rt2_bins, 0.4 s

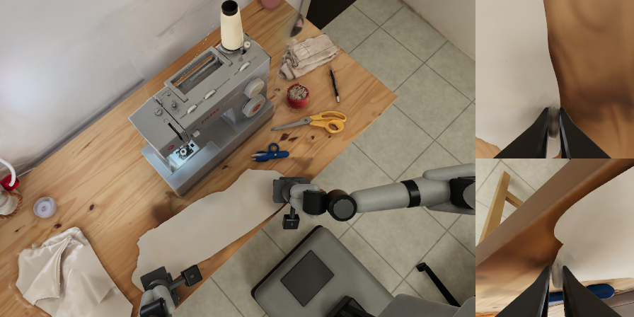R 429 -72 15, 39 -20 -90, 63 77 10, 11. L 444 368 14, 13 -4 -99, -95 29 -14, 10. Camera 374 163 962, 21 -19 -96, -66 -75 0

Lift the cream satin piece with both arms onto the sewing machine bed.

0 128 128 129 126 128 128 255 129 128 131 133 126 129 255
